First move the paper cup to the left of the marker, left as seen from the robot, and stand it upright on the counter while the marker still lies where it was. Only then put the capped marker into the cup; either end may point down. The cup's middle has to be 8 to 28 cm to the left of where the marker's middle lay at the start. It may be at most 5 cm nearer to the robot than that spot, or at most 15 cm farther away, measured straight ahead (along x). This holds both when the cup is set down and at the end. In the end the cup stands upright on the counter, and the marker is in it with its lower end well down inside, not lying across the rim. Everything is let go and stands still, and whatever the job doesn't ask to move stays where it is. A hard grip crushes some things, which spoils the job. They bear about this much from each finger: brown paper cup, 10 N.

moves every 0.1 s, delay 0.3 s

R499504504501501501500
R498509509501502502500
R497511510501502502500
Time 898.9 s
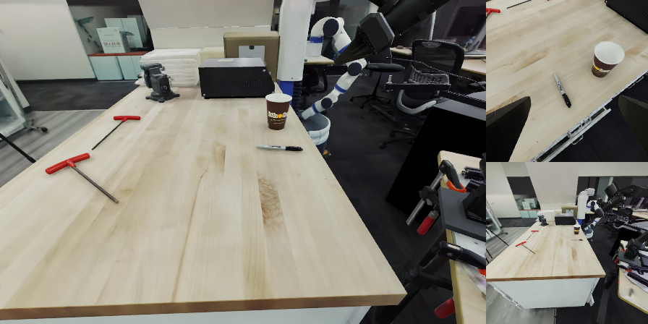C534 R552520378438568540554500584087

R498510510501502502500
R498507507
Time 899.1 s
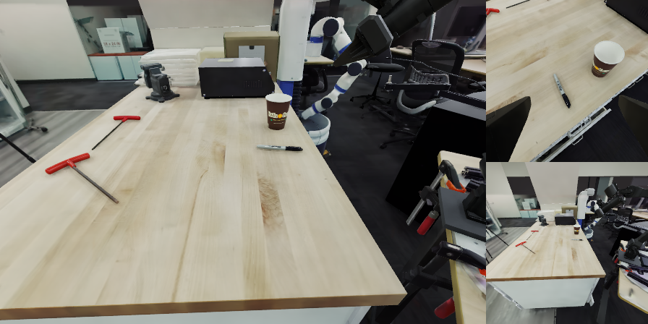C534 R552521378439568540555500584087

R498508508502502502500
R498508509502502503500
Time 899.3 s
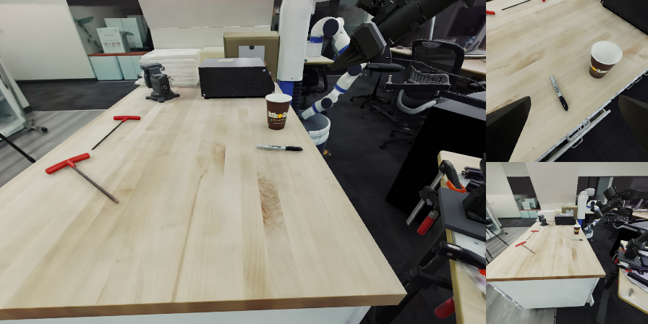C534 R551524381438566542556500583087

R498510511502502502500
R498510511502502502500
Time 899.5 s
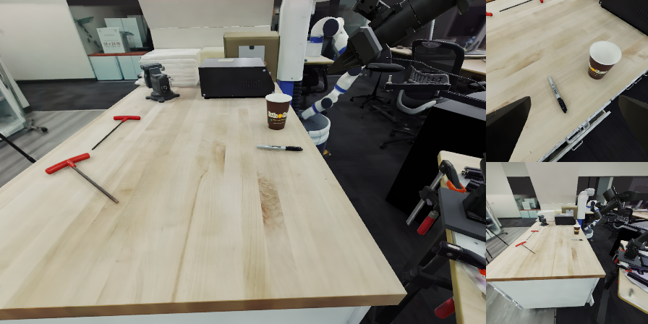C534 R551526383438565543557500582087

R497509510502502503500
R497511511501502502500
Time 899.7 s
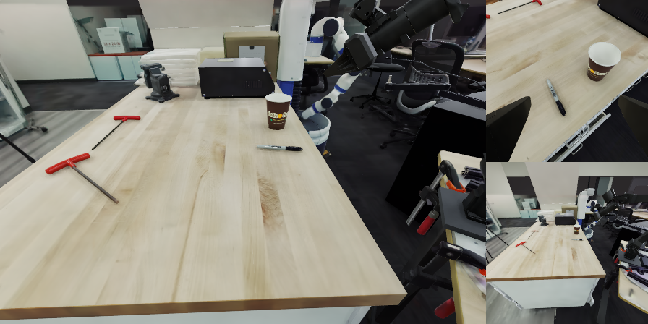C534 R551528385437564545558500581087

R498510511501502502500
R499509508501502502500
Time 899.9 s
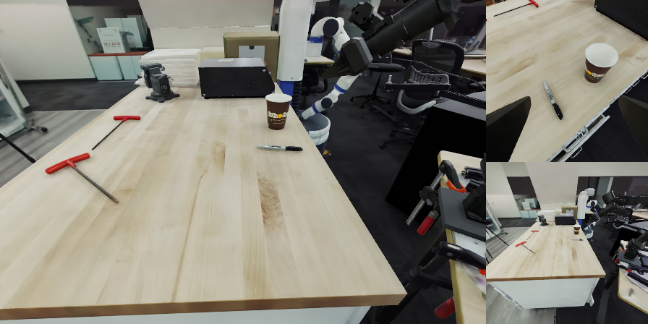C534 R550529387437562547559500581087

R498510508502502502500
R497510509502502502500
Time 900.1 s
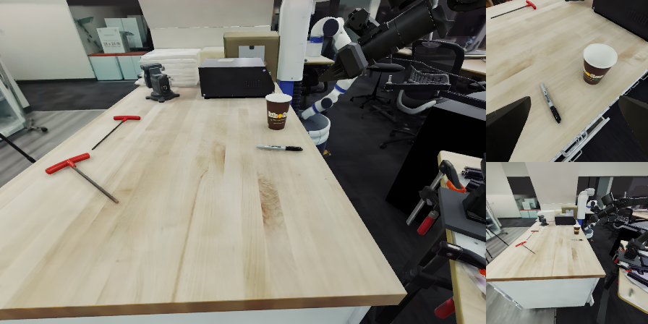C534 R550531388437561548560500580087

R497511511
R498511511502502501500
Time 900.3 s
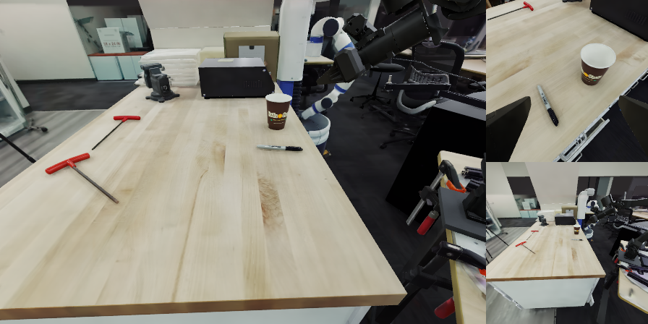C534 R549533390436559549561500579087

R498510511502502502500
R497511509501501502500
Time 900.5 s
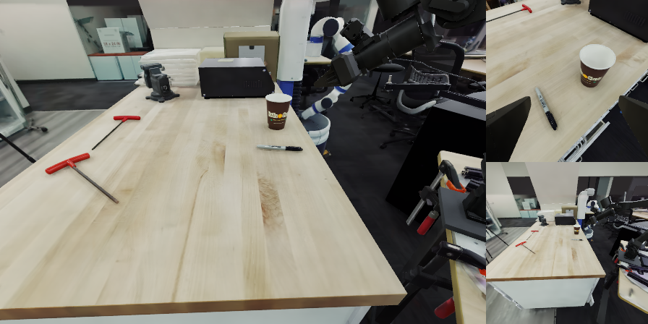C534 R549535392436558551562500578087

R498511511502502502500
R498510509
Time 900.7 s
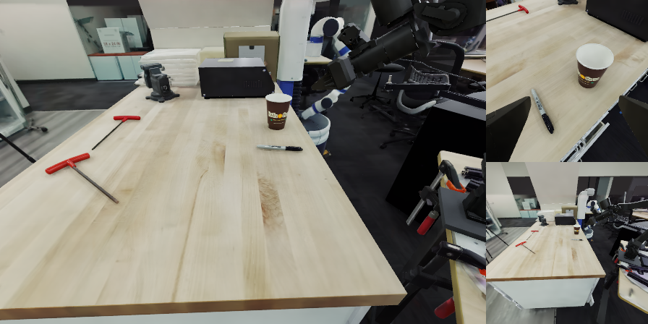C534 R548538394436557552563500578087

R497509509502502502500
R497509509
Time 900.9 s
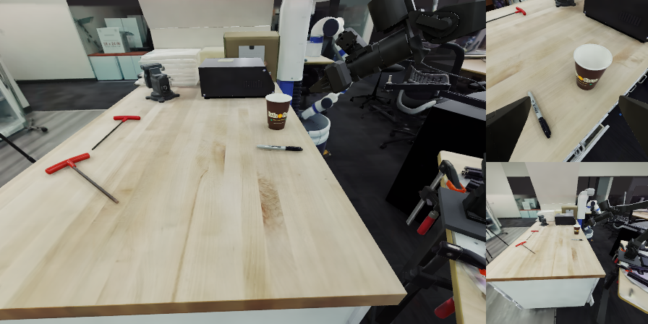C534 R548540396436555553564500577087

R497511510501501502500
R497511510501501502500
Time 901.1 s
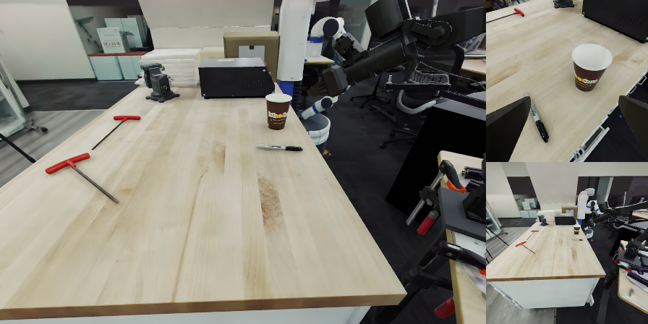C534 R547542398436554555565500576087

R497512510502502502500
R497511511502502502500
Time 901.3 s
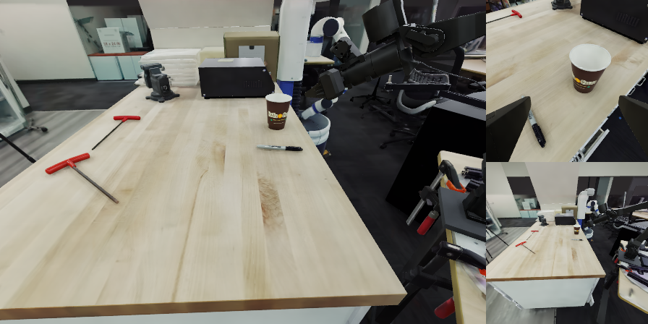C534 R547544400436552556566500575087

R497511510
R497509508501501501500
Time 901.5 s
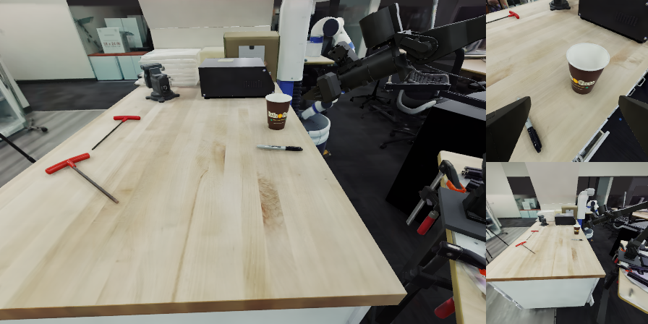C534 R546546402435551557566500575087

R497510508502501501500
R496511508502501502500
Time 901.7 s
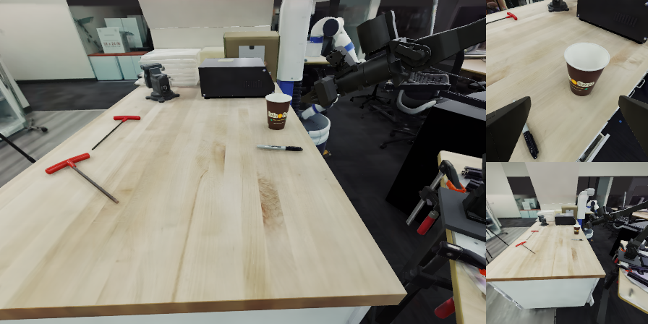C534 R546548404435549558567500574087

R496512509502501502500
R497511510502501502500
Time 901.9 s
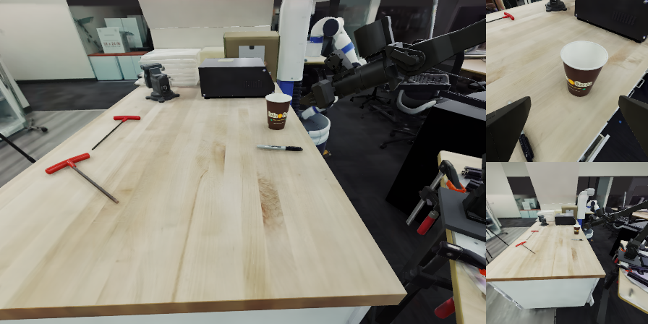C534 R545550405435549559568500574087

R497511508502501502500
R497510507502501502500
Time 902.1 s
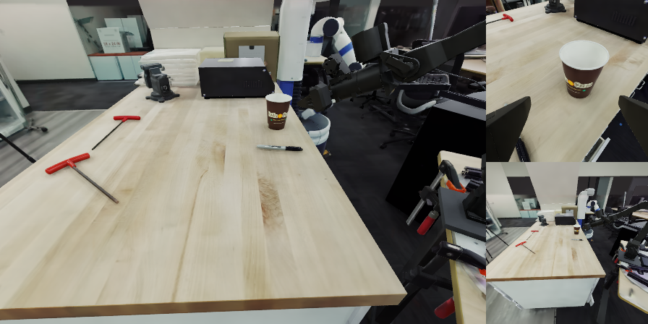C534 R544553407435547560568500573087

R497509507502501502500
R497508506
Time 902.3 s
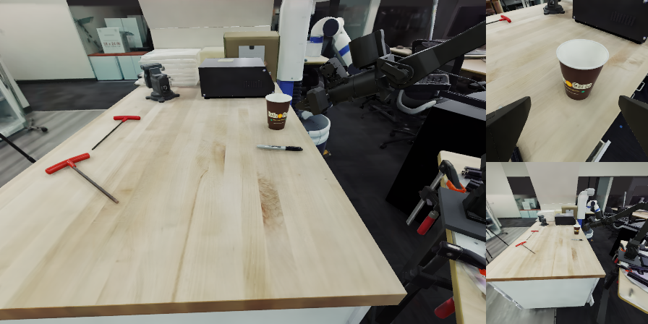C534 R544555409435545561569500573087

R498506506501501502500
R498507505501500502500
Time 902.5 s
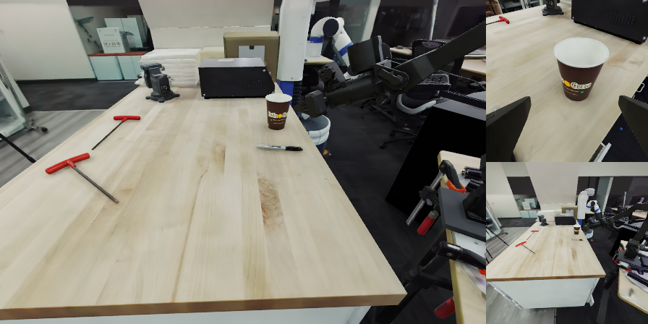C534 R543557410435543562569500573087

R498507504
R498507504501500501500
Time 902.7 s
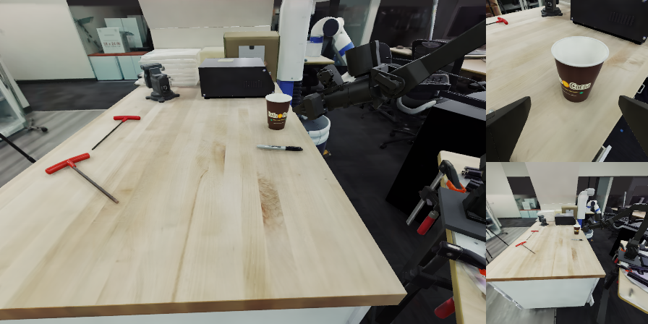C534 R543558411434542563569500572087

R498505503
R498505502501500501500
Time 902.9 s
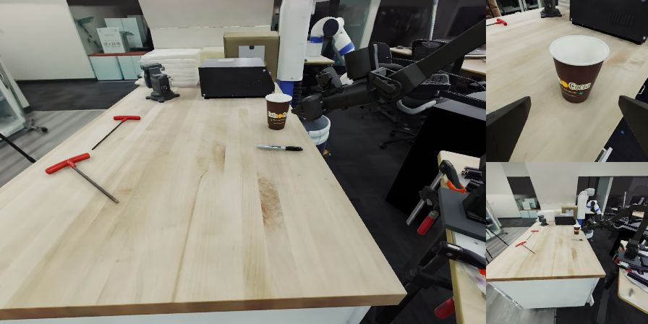C534 R542560412434541563569501572087

R499503503
R499504502501501501500
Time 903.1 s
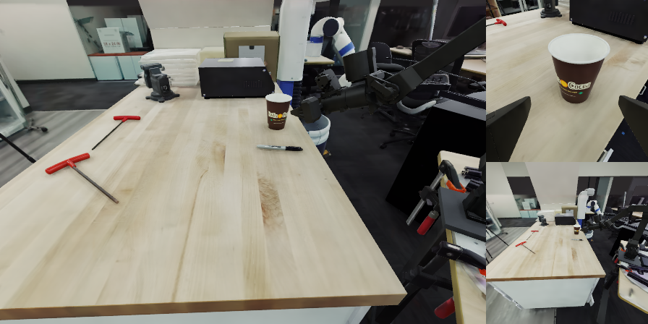C534 R542561413434540563569501572087

R499503502
R498504502
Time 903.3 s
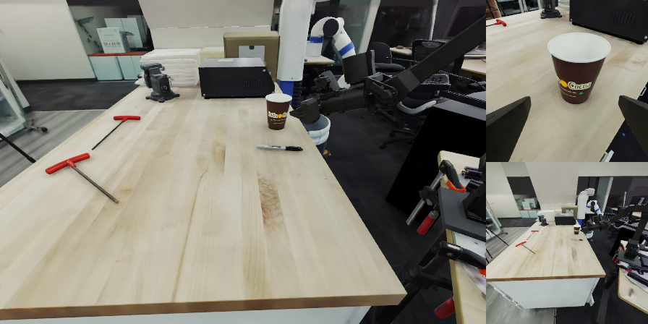C534 R542562413434540563569501572087

R498503503501500501500
R499504502
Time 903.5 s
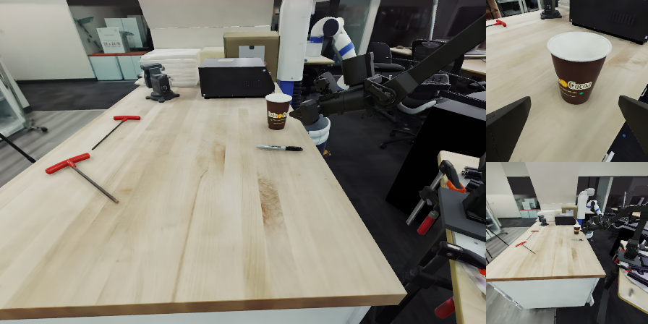C534 R541563414433539564569501572087

R499503502
R498503502501500501500
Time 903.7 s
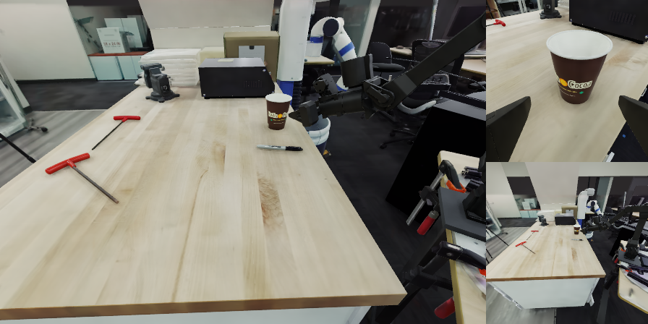C534 R541563414433538564570501572087

R498504502
R499503502
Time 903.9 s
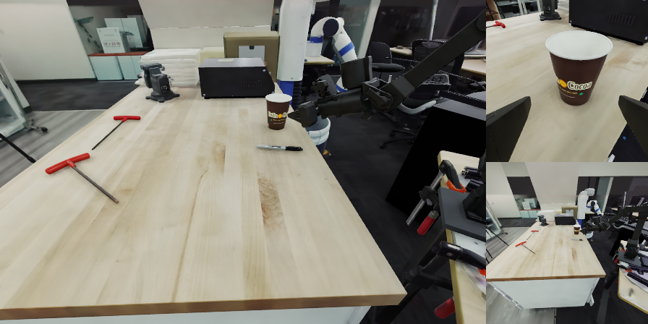C534 R541564414433537564570501572087

R499504501501500500500
R499501501
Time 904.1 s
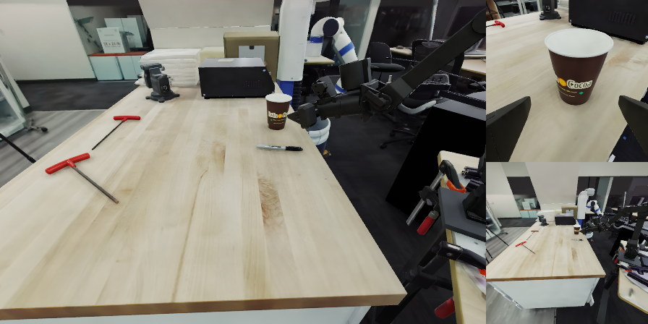C534 R541565415433537565570501572087

hold
hold
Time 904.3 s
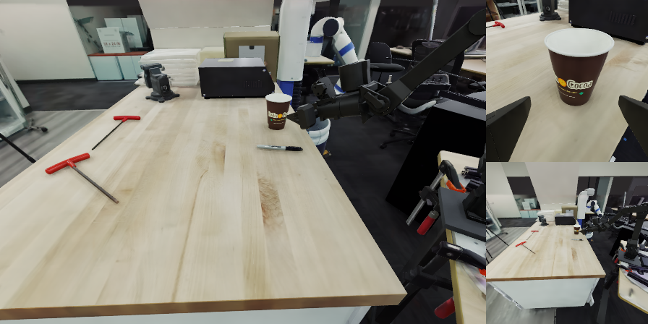C534 R540565415433536565570501572087

hold
R497501506
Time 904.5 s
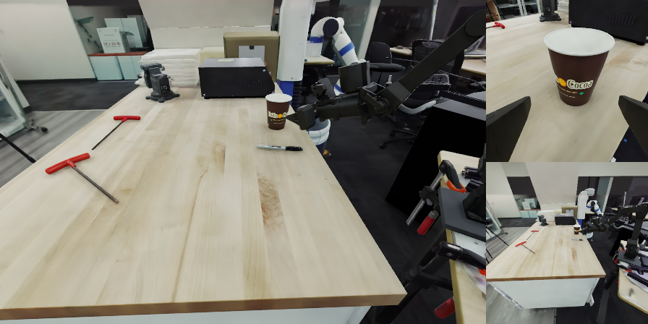C534 R540566415433535565570501572087

R494503510
R491503512
R491504511500501500500
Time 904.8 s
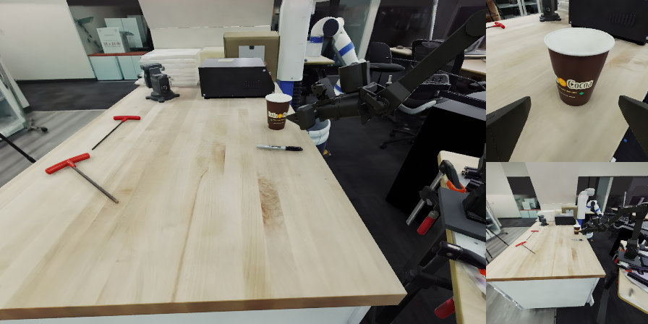C534 R540566415433535565570501572087

R494502508
R493501508
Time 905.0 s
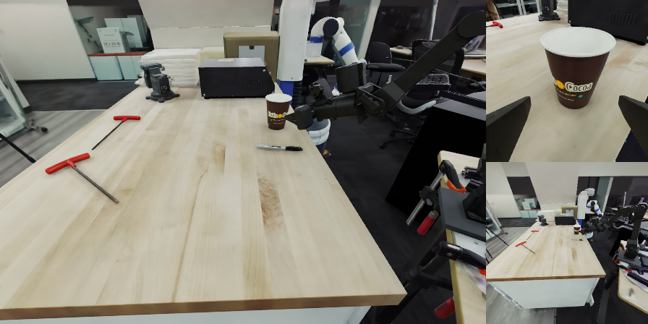C534 R539567418433536565570501571087

R492503510
R491503511
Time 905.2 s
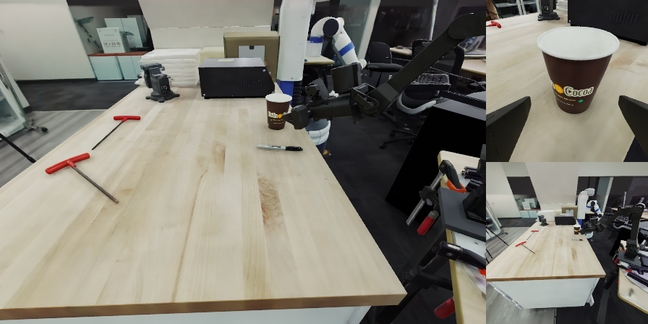C534 R537567420433536565570500571087

R491503511
R492503510
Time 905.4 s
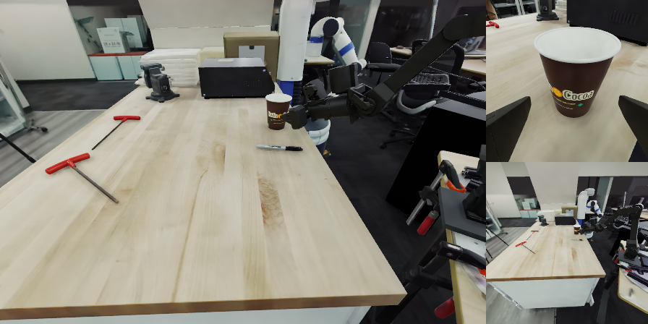C534 R536568421434536566570500571087

R491503509
R490504509
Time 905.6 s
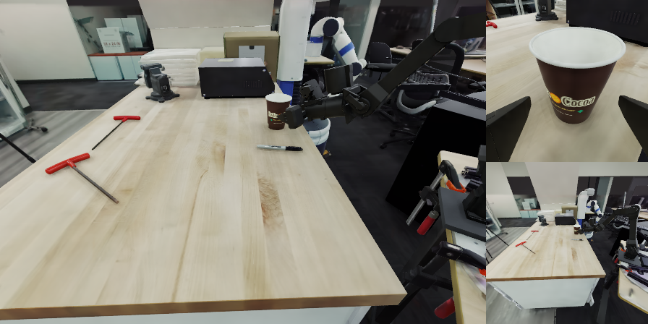C534 R534569424434536566571500571087

R490503509
R491504508
